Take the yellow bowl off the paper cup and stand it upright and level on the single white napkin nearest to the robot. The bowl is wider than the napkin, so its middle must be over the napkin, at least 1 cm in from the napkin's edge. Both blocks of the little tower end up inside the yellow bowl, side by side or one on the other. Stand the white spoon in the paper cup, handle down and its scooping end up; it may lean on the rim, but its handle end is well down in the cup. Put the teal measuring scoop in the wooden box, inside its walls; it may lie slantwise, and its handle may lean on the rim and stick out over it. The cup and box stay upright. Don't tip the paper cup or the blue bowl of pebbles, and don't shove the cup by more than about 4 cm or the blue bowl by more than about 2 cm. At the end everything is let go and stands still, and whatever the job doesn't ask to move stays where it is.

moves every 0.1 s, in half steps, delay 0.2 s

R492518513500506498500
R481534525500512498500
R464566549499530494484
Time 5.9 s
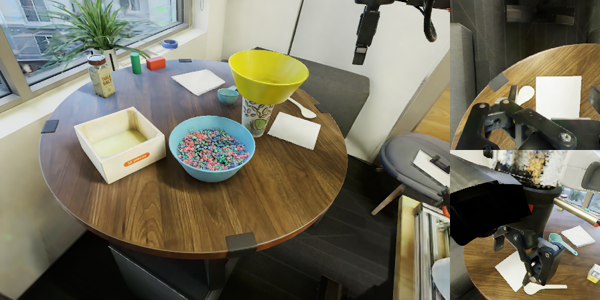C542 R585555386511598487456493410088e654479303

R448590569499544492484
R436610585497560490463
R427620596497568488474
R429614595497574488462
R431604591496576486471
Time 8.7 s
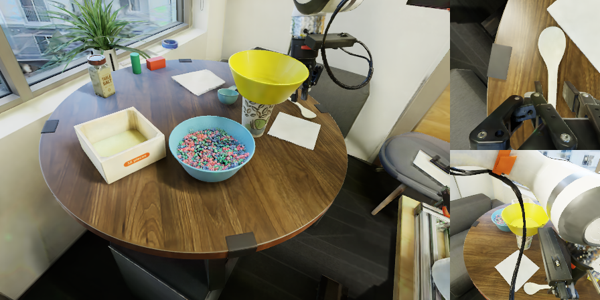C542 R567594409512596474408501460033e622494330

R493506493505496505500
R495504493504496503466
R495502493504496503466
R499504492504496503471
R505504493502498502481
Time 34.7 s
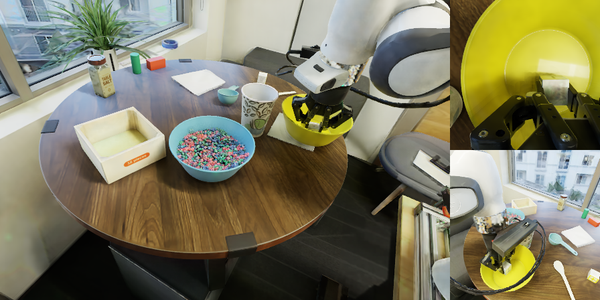C542 R566595370509598518596497472030e650479298

R499496492505498505490
R501496496
R502496500
R502496504
R503496506
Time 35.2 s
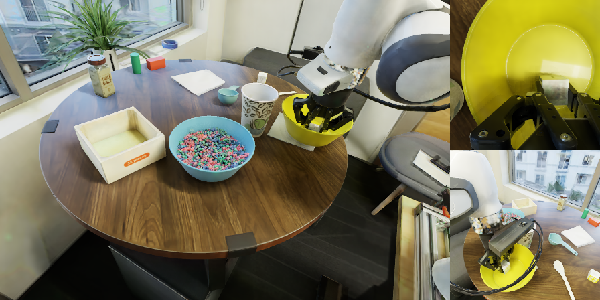C542 R565595368506598520597500474030e652479297

R501496508
R499496506
R499496504
R496496502
R496496502
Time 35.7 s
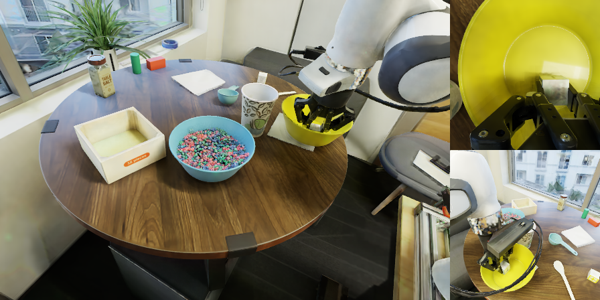C542 R566595368505598521596500473030e652479296

R496496502
R496496502
R496496502
R496498502
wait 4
R500502500500500500519
R502500500500500500519
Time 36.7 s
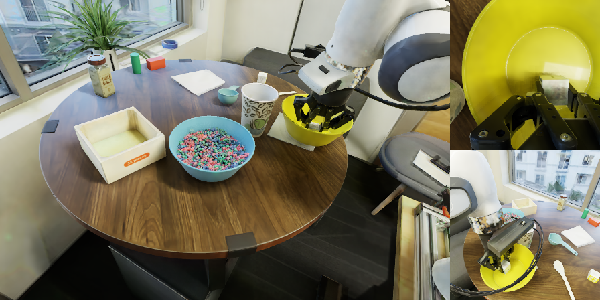C542 R565594369505598521596501473030e652479296

R502500500500500500519
R500500500500500500511
R500480500
R500460500
R493426525
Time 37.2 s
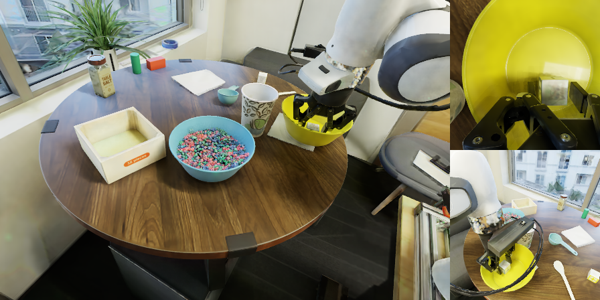C542 R565594369505598521596501473049e652479296

R488400548
R476390586
R468392615
R457426642494496499500
R447462660492496497500
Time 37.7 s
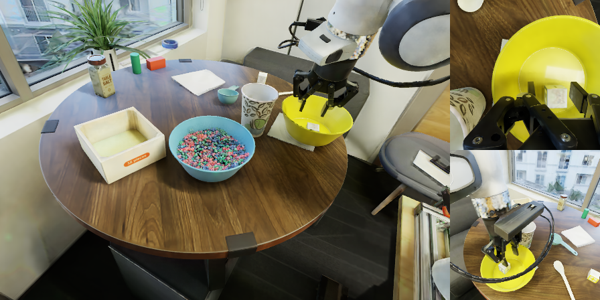C542 R563580377505597524596502472049e652479297

R436510667489496495507
R430542670489496495507
R426562670488496498508
R424568669488496499500
R424568671490496499500
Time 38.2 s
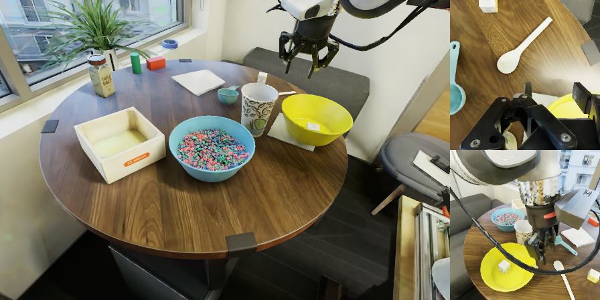C542 R557571402505597525596502472056e641481308

R426564670492496501500
R434558649492496501500
R440552630492496501500
R454536584492496501500
R463522547492496501500
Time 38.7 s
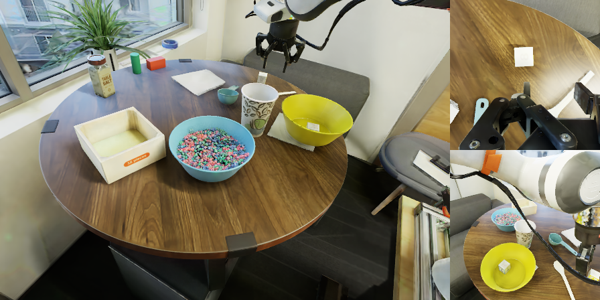C542 R548582433506597523596500472059e622493330

R474510517492496501500
R480502500492494503500
R485502494494494503500
R487504492494494503500
R491508493494496501500
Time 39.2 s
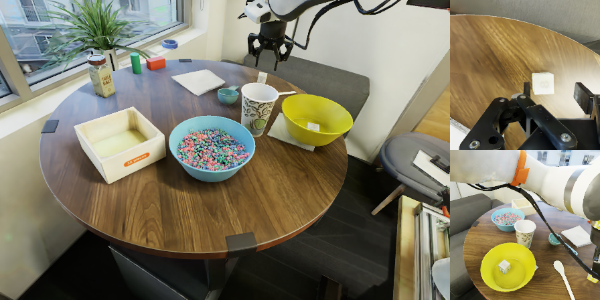C542 R544586444507597522596500472059e616502339

R496508497
R498506500
hold
hold
hold
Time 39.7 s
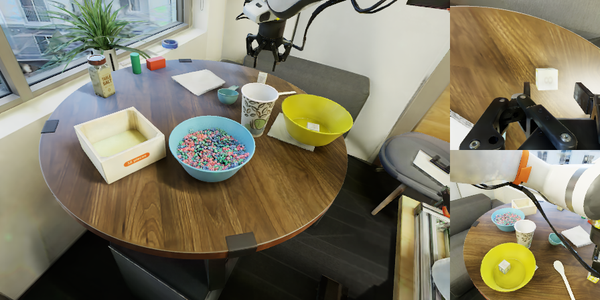C542 R542587443506598520596500474059e615503339

hold
R502526504500496500500
R503552510500492500500
R504570514500494500500
R502578518
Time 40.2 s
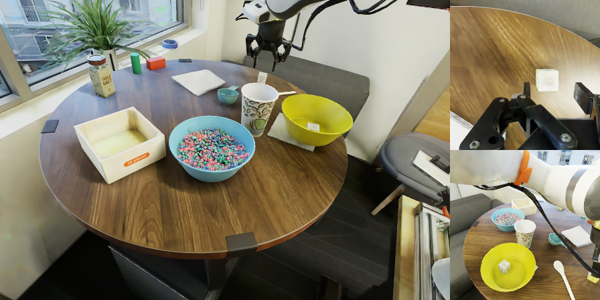C542 R542587443506598520597499474059e615504339

R502558514
R501534510
R501514506503498506500
R500502504503498506500
R500498502503498506460
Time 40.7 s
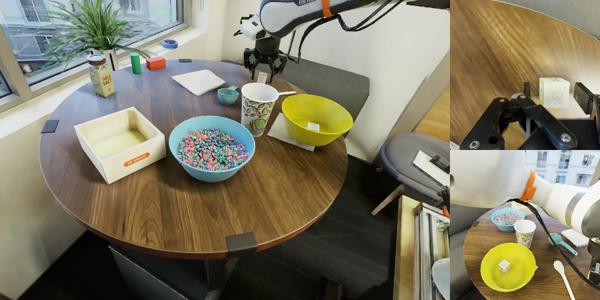C542 R543598445507598519597497476059e612508342

R502500498502498504460
R503500494500500502460
R503498490500500502460
R503496490500500500465
R503498492500500500471
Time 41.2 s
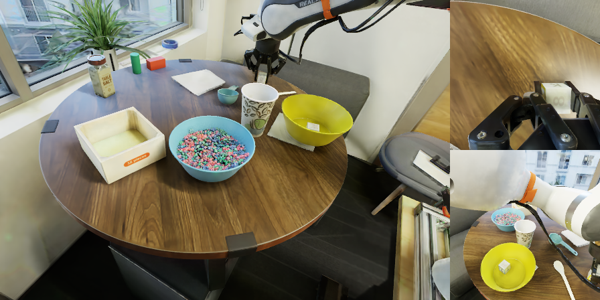C542 R542599447505598520597499477035e613508343

R501498496500500500471
R500498500500500500471
hold
R500500504
R500500504
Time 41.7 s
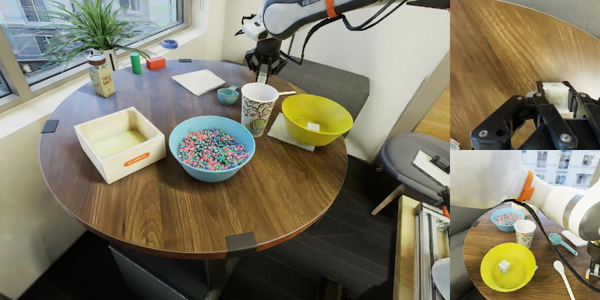C542 R543598445505598520597500477029e614506342

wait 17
R498484502
R498466500
R508434481
R517406460
R533382423
R545366396
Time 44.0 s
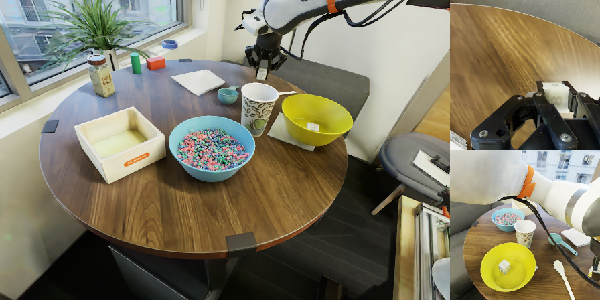C542 R542595446504598521597501477029e614506342

R558374366
R569390342
R579418325
R588442316
R593470309
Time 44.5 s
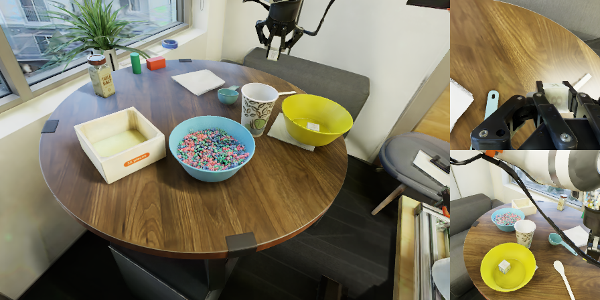C542 R546571432504598521598501479029e624493329

R597488307
R597518309
R594540313
R583580339
R572614362
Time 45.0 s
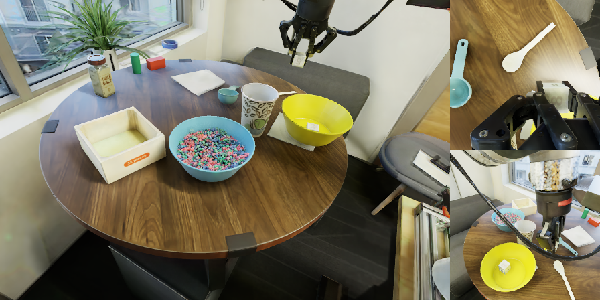C542 R557565402506598519598498478029e640481310

R556630400503504506490
R544636430501504506490
R531610458501504506490
R521586475
R512558486
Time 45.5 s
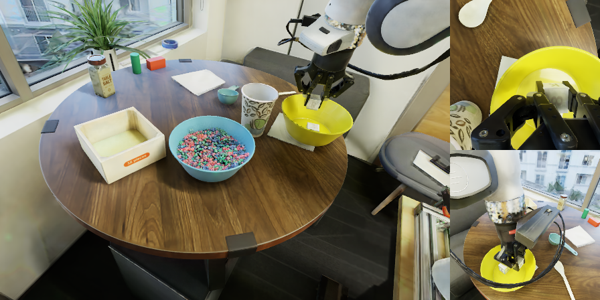C542 R566584382506598519598498479029e650479299

R507544493
R506528497
R506516499
R506508499
R506504499
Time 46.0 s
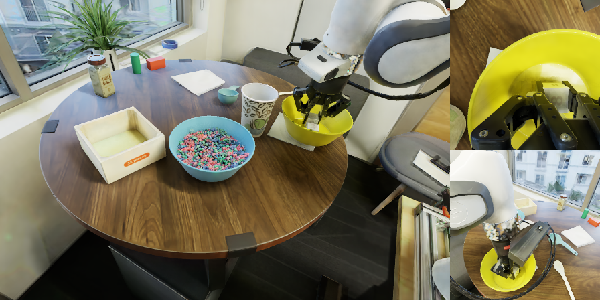C542 R567594380505598519598499479029e649479301

R508504499
R508504499
R508504499
R506502497
R503500496
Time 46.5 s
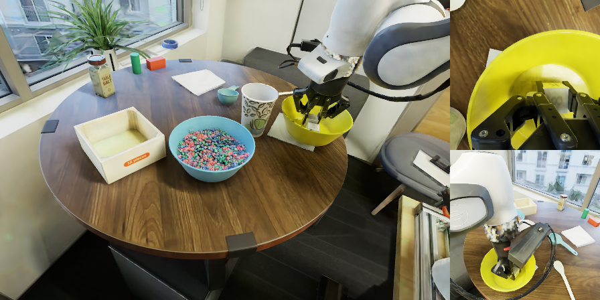C542 R567595380505598519598499478029e649479301

R501496494
R501494494
R501494496
R502496498
hold
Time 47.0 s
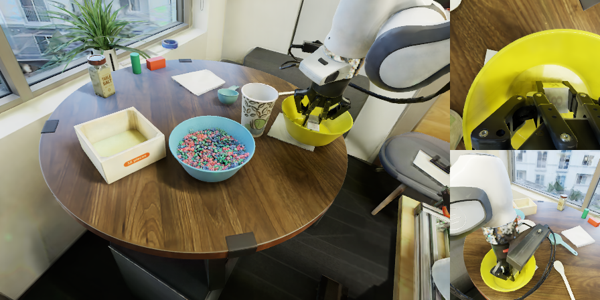C542 R568595380504598520597501477029e649479301

hold
hold
hold
R500500502500500498521
R500500502500500498521
R500500502500500498521
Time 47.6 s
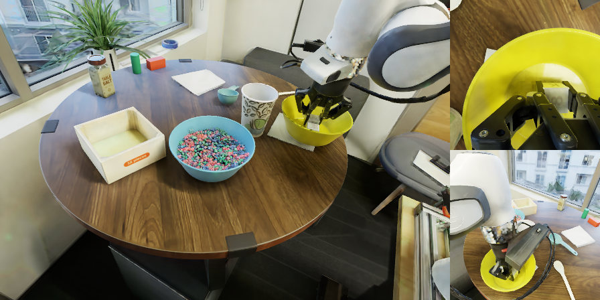C542 R568595380504598520597501477029e650479300

R500500500500500498512
R500480500
R498460500
R485424510
R472394518
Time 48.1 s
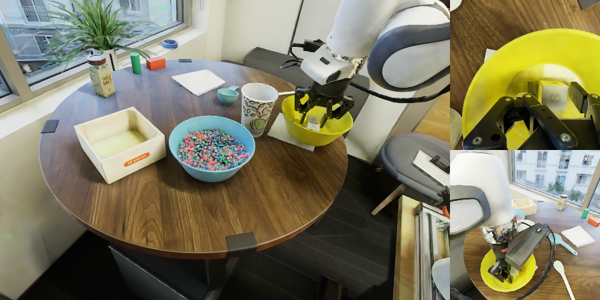C542 R568594380504598520597501477049e650479300

R447372531502500500500
R427364541504502500500
R398392557506502497500
R378422570507504495500
R359484582507506493500
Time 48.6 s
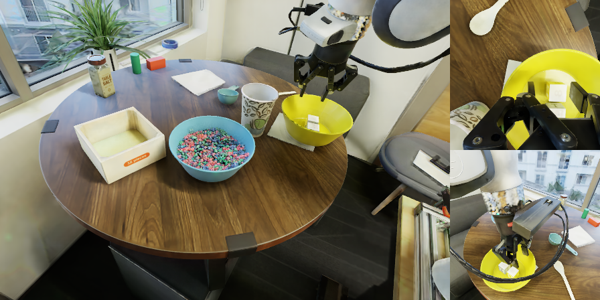C542 R563575385504597524597502476049e650479299

R348536589505506491500
R344574594505506491500
R347590596503506492500
R349590597503506494500
R349586599505506495500
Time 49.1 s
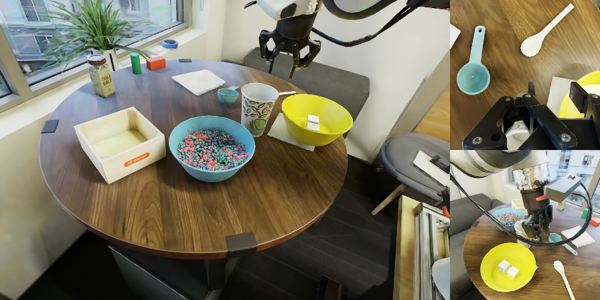C542 R544569396506595530596502474049e637482309

R366572593503504496500
R383562583
R421542558
R448526539
R472514520
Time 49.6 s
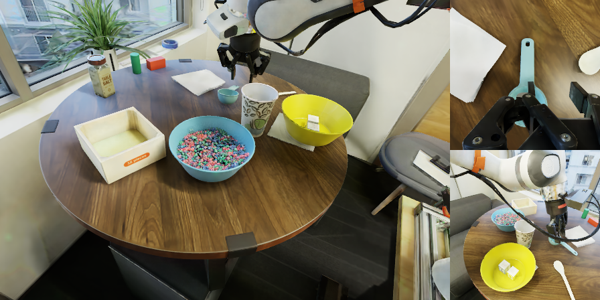C542 R520583412509594533596501471049e613496325

R485508510
R491506505
R492510503
R492512503
R494512501
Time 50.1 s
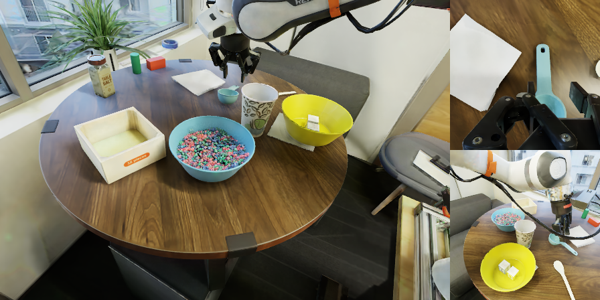C542 R516584415510594533595501470049e608501328

R496508500
R498504498
hold
R501496496
R501498496
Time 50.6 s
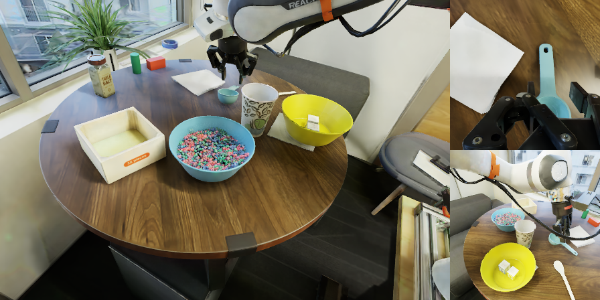C542 R515586416511594533595499470049e607503329

R501498496
R501500496
R503500496
R504498498
R504498498
R504498498
R504500498
R503498496
R501498496
R501498496
R502500498
R504502498
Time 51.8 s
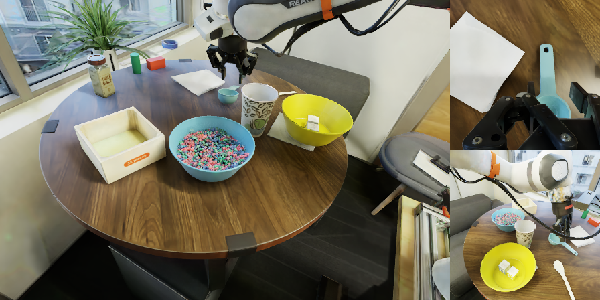C542 R515586416510594532596500471049e607503330

R504502498
R505518505
R505532511
R506548519
R501560528
R496562531
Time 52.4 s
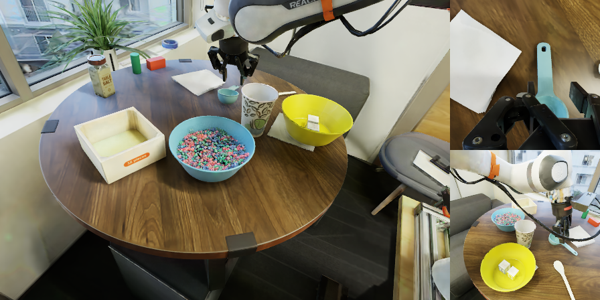C542 R516588416511594531595498470049e607503330

R492558531
R487542526
R486526520504498503500
R484514516506498503495
R484508516506498503495
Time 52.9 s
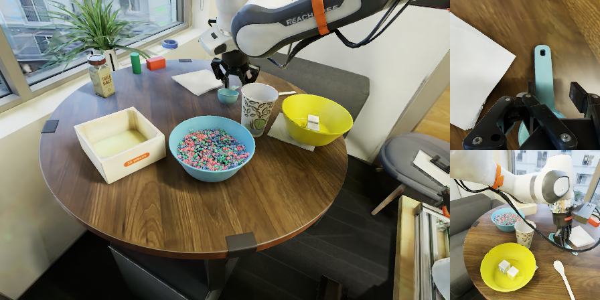C542 R518596418512595530595498470049e607505332

R486508516506498503460
R486506514506500503460
R490508513504500501460
R493506511504500500470
R495504511504500500477
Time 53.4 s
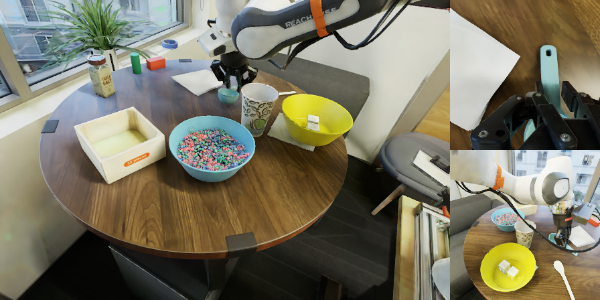C542 R517596419510595531596499471030e606505332

R497506508504500500477
R497506506504500498477
R499506504
R498506502
R500506502
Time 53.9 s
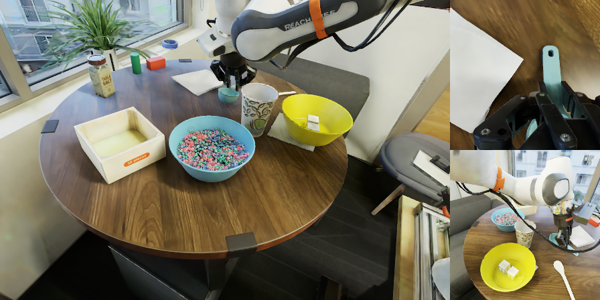C542 R516596420510594533596500471023e606505332

R500506500
R500506500
R502488498
R502470498
R480444470498500502490
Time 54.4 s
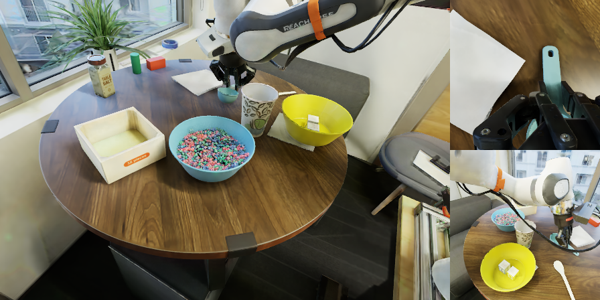C542 R516596420510594533596500471023e605506332

R459418445
R428406404499496506490
R407404370497494510490
R397412352498492512490
R400420347497492510490
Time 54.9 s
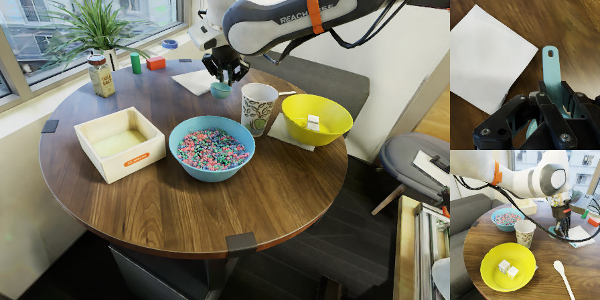C542 R508590415507593535596503473023e604506330

R403426351497492510490
R404428357499490512490
R402432361499490512490
R401436365499490512490
R397448366501490512490
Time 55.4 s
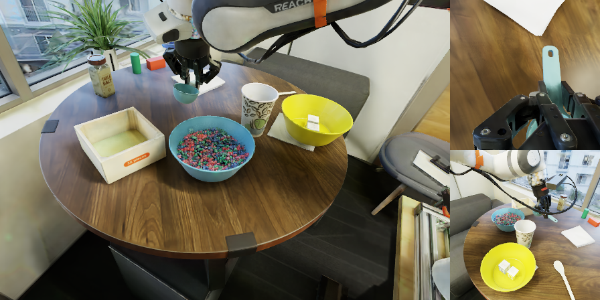C542 R488580390497593536597511479023e600505322

R393462368502490514490
R391484370501490512490
R392498374501492512490
R407510399501494510490
R421516419501496506490
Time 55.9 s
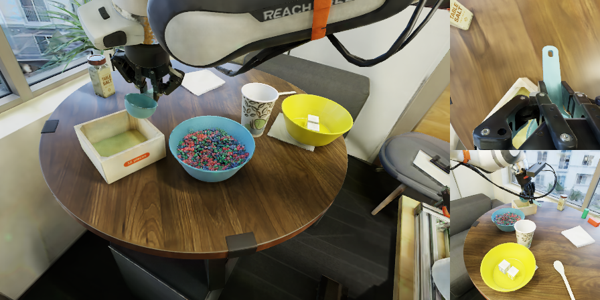C542 R467574363485592536597520487023e594508314

R450506458
R472492485
R490480503
R501472508
R507470505
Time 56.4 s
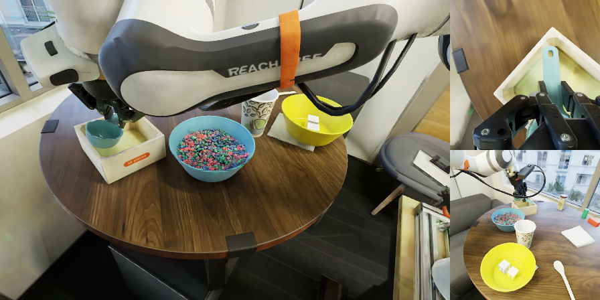C542 R453580347480591536597525491023e586518309

R508472503
R508478501
R506486499
R506494497
R504500498
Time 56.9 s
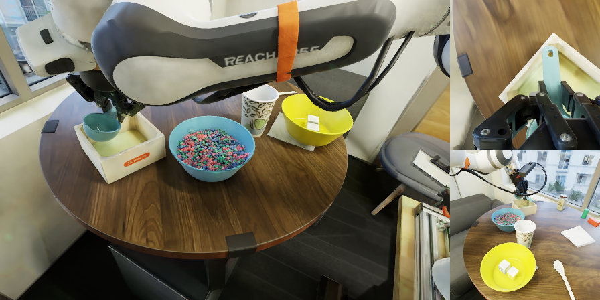C542 R453577348480591537596525490023e585519309

R504500498
R504500500
hold
hold
hold
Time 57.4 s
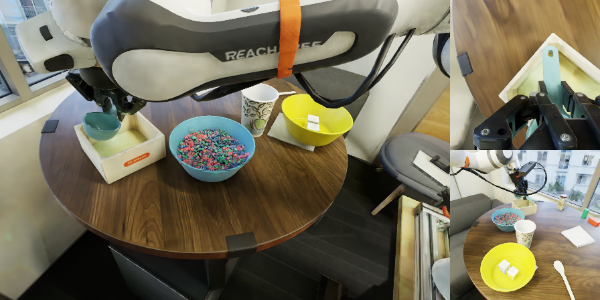C542 R453577348480591536596525490023e585519309

hold
hold
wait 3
R504514503
R507526509
R505540509500502502490
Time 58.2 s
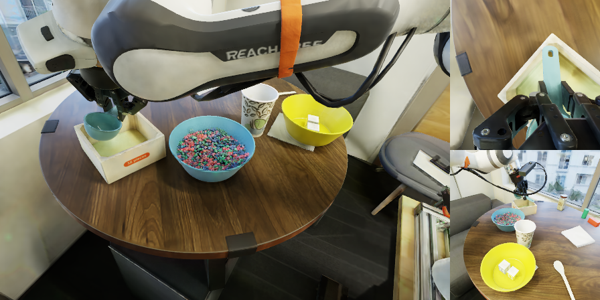C542 R453577348481591536597524490023e585519309

R499548508
R497552504
R494552501501504506490
R492552501501504506490
R490550501501504506490
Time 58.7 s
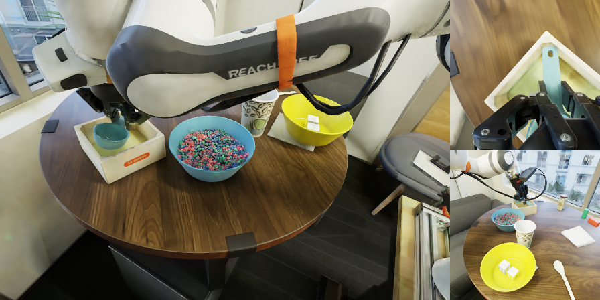C542 R455583349482592536597522491023e586518310

R490548503501504506490
R489546505501506506490
R487534506501506506490
R485522506501504506490
R483514508501504508490
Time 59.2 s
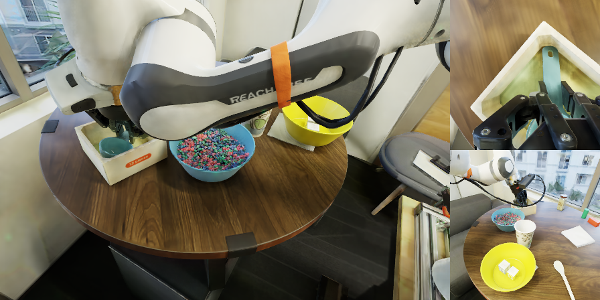C542 R456592348483592535597522491023e586518311

R483510508501504508490
R483508508501504508490
R483506508501504506490
R485506506501504506490
R486506504
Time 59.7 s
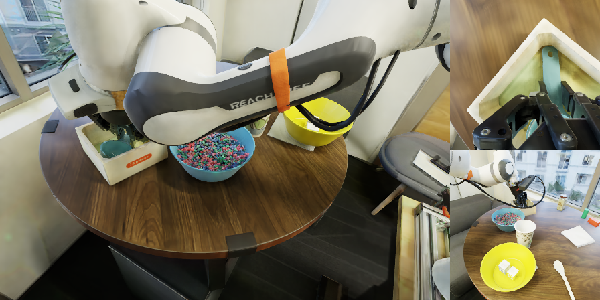C542 R456594348482592535597523490023e586518311

R490504501
R492500499
R494500499
R494500499
R496500499
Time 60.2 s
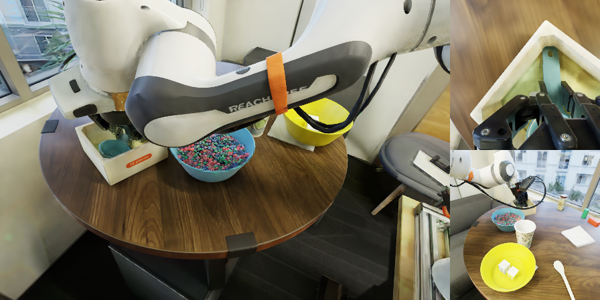C542 R455595349481591536596525489023e586519311

hold
hold
hold
hold
hold
